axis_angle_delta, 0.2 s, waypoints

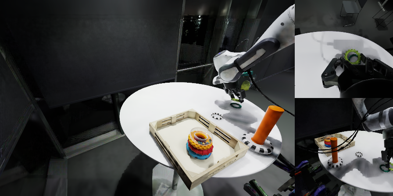R 585 -302 38, -33 -41 -85, -91 37 18, 66. Camera 285 553 445, 77 -42 -48, -50 -87 -4

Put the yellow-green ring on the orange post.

position: -5.1 5.2 8.0; rotation: 0.08 -0.18 -0.98 11.0; gripper: 2.6
